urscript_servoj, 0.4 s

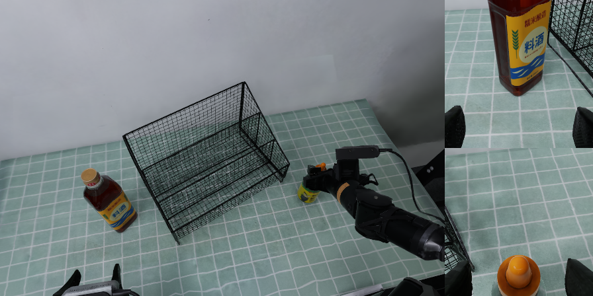R joints 22 66 -31 -69 28 88, 312 -257 172, 76 -11 -64, -15 -99 -1, 59. L joints -6 13 -6 -3 23 1, 184 284 168, 89 -5 -45, -7 -100 -3, 70. Camera 15 64 790, 55 -12 -83, -22 -98 0
servoj([0.3764, 1.1597, -0.5324, -1.2107, 0.4836, 1.5445]) # right
rq_move(104) # right
servoj([-0.1079, 0.2308, -0.0989, -0.0453, 0.3948, 0.0157]) # left
rq_move(75) # left

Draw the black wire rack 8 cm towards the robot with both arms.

servoj([0.2673, 1.1168, -0.7147, -0.6619, 0.4715, 0.8284]) # right
rq_move(134) # right
servoj([-0.2760, 0.6258, -0.3432, 0.2488, 0.4480, -0.3755]) # left
rq_move(135) # left
